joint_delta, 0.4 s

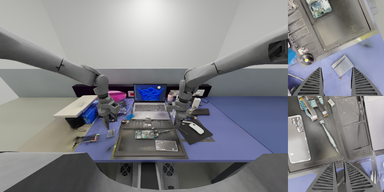R joints 38 -42 -141 -115 69 -51 26, 184 -218 57, 1 0 -100, 98 -19 1, 21. L joints -50 50 157 -118 -28 18 -51, 176 266 91, 0 0 -100, -91 42 0, 74. Base. Camera -237 26 573, 86 0 -51, 0 -100 0

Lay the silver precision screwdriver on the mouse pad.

R503550493489377581585501 L500500500500500500500501 B500500500
